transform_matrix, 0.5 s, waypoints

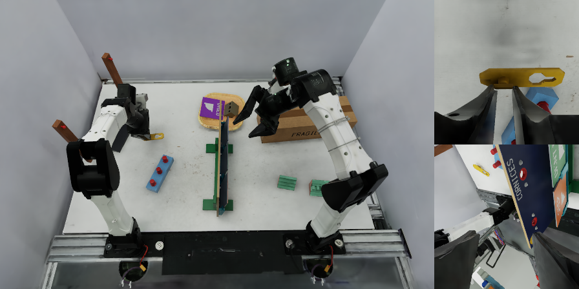R 281 -70 314, 16 62 -77, -34 -70 -63, 56. L 401 298 88, 34 -9 -94, 3 -99 11, 19. Camera -161 5 959, 51 1 -86, -1 -100 -2
right matrix: 0.927 -0.339 0.160 0.281 -0.362 -0.697 0.619 -0.070 -0.098 -0.632 -0.769 0.314; gripper: 0.056
left matrix: 0.941 0.030 0.336 0.401 0.066 -0.993 -0.094 0.298 0.331 0.111 -0.937 0.088; gripper: 0.019

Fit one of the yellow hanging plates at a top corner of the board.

right matrix: 0.885 -0.445 0.137 0.288 -0.375 -0.505 0.777 -0.039 -0.277 -0.739 -0.614 0.358
left matrix: 0.592 -0.648 0.479 0.383 -0.669 -0.727 -0.157 0.291 0.450 -0.227 -0.864 0.173; gripper: 0.000
